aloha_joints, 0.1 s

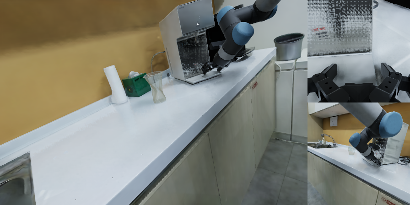R joints -224 -59 88 10 -285 177, 632 -329 28, 73 -33 -60, -49 -86 -12, 85. Camera 199 468 239, 75 -58 -33, -66 -70 -27
[-3.906, -1.034, 1.531, 0.181, -4.980, 3.086, 1.00]

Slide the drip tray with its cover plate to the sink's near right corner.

[-3.903, -1.032, 1.534, 0.183, -4.981, 3.086, 1.00]
